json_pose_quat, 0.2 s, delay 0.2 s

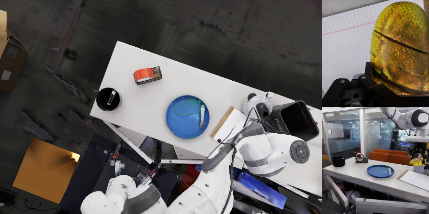R 567 -429 146, -1 -3 -100, 40 92 -3, 74. Camera 487 -8 1003, 4 2 -100, 44 -90 0
{"arm": {"position": [0.567, -0.429, 0.146], "rotation": [0.002, -0.203, -0.979, 0.014], "gripper": 0.074}}

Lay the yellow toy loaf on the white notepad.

{"arm": {"position": [0.575, -0.472, 0.101], "rotation": [-0.008, -0.139, -0.990, 0.004], "gripper": 0.034}}
